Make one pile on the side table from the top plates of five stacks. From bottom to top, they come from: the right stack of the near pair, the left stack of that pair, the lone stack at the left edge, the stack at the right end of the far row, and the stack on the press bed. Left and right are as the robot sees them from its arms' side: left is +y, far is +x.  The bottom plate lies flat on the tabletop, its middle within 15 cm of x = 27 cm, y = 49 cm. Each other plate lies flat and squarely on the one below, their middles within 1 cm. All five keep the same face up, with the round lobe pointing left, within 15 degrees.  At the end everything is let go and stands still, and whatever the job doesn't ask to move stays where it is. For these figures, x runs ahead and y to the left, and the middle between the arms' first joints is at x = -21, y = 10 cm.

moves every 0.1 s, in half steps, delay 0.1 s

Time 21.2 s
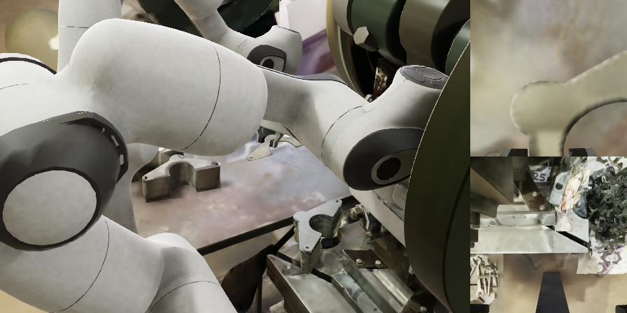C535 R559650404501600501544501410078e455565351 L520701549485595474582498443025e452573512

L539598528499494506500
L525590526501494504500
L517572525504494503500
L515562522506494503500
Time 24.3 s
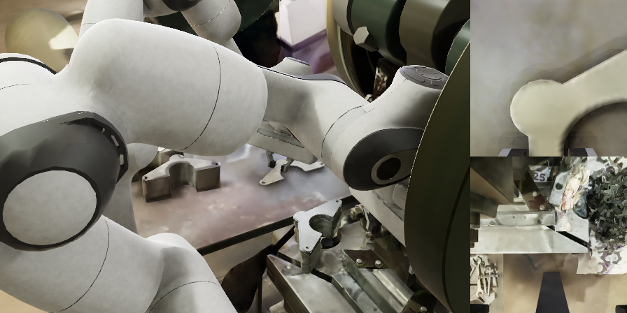C535 R559650404501600501544501410078e455565351 L527722553484595473584499446025e460590528

L495498493
L497498495
L498500498
hold
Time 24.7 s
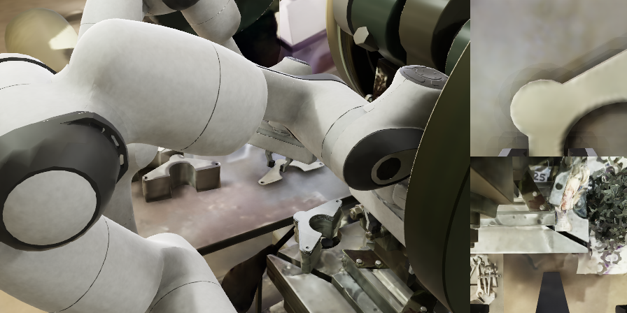C535 R559650404501600501544501410078e455565351 L526722553483595474584499446025e460589527

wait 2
L500506500
L500510500
L500514500
L500518500
L502516502500500502515
L502516502500500500515
L504516503500500500512
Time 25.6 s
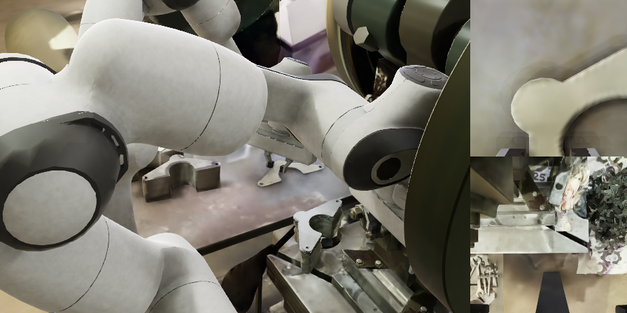C535 R559650404501600501544501410078e455565351 L526722552483595473584500445034e460589527

L504516503
L504516503
L501516504
L503514505
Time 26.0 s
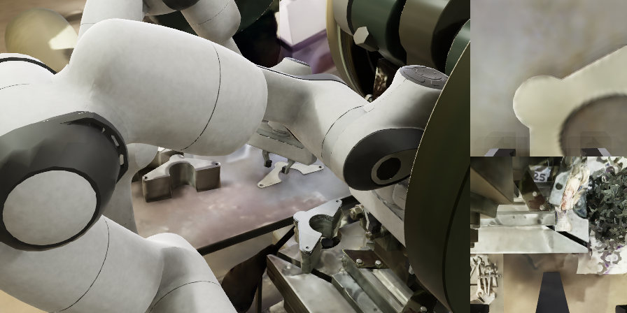C535 R559650404501600501544501410078e455565351 L526722552483595473584500445040e460589527

L504514503
L506512503
L506510503
L506508503
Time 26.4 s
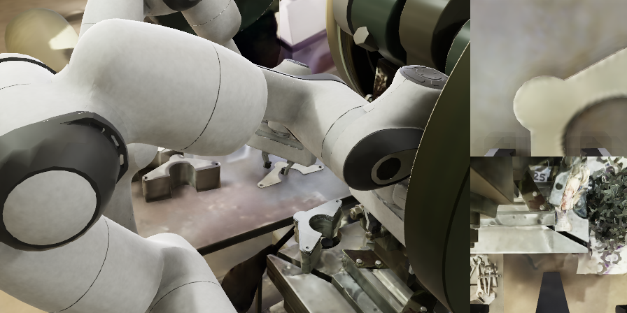C535 R559650404501600501544501410078e455565351 L526723552483595474584500445040e460590527

L505504505
L503500505
L504498503
L502500502
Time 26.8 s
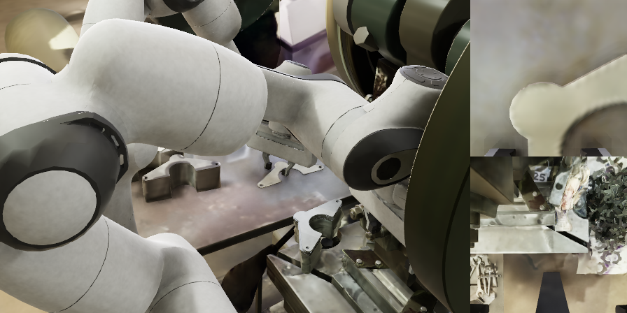C535 R559650404501600501544501410078e455565351 L526724553483595473584500445040e461591528

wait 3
L498488498
L498478498
L498458498
L498436498
L476412497502504500500
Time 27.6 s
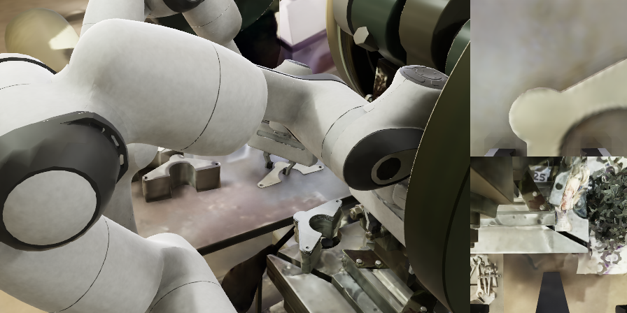C535 R559650404501600501544501410078e455565351 L527723553484595474584499445040e460590528

L450394497502506498500
L412386496505512497500
L378384489505518495500
L394412481501514496500
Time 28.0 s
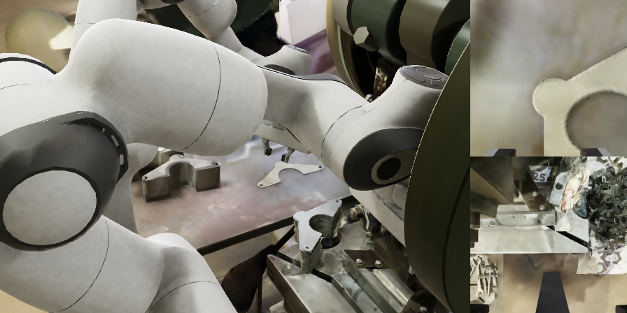C535 R559650404501600501544501410078e455565351 L524713556484596478582501442040e456584523

L392432477501514494500
L397452474501516492500
L397462474501518490500
L388468474503518490500
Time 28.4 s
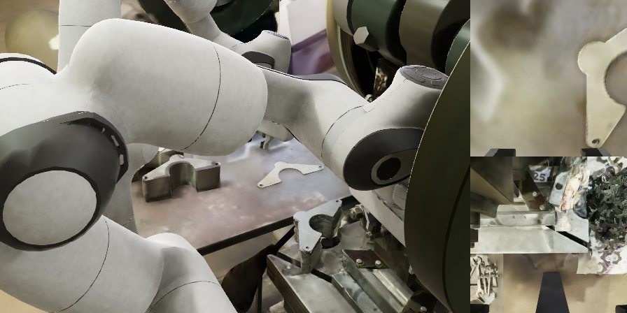C535 R559650404501600501544501410078e455565351 L511705557484597481577501436040e449574515

L384468476505518491500
L384470478505516491500
L384468476507518491500
L382470478507518491500
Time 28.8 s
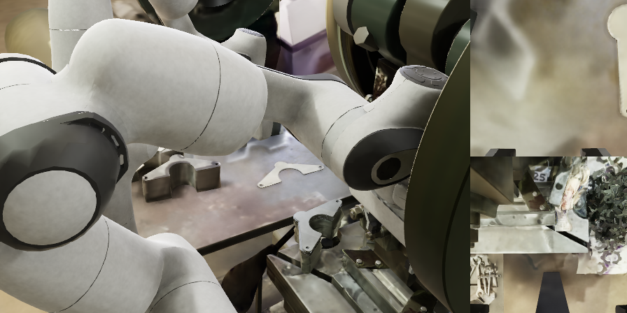C535 R559650404501600501544501410078e455565351 L497703557486598485571499430040e444569508

L386470476507518493500
L384470478507518493500
L384472478509518493500
L386474478509516493500
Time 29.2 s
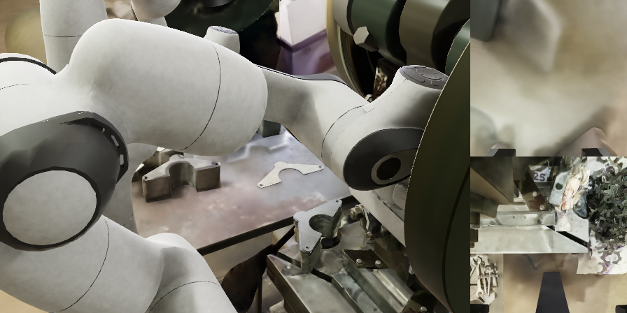C535 R559650404501600501544501410078e455565351 L483701558490599489564498423040e441564500

L382474480509516493500
L380476479509516495500
L381476482511518495500
L381476482511518495500
